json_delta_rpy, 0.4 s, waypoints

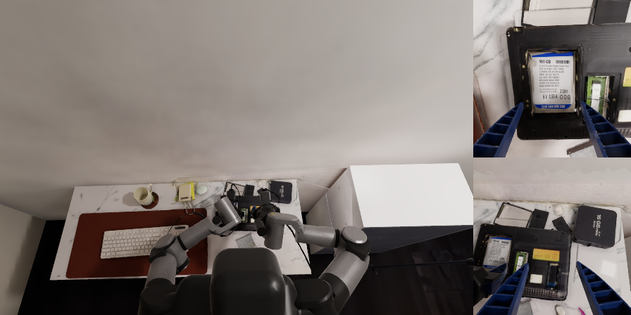R 396 -131 171, 57 5 -82, 9 -100 0, 65. L 393 24 61, 24 -1 -97, -5 -100 0, 77. Camera 53 -17 1366, 46 0 -89, -3 -100 -2

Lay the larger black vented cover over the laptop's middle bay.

{"right": {"position": {"x": 0.2, "y": 0.0, "z": 0.1}, "grip": 0.62}, "left": {"position": {"x": -7.9, "y": 7.0, "z": 39.5}, "rotation": {"roll": -0.1, "pitch": 0.0, "yaw": 0.0}, "grip": 0.44}}
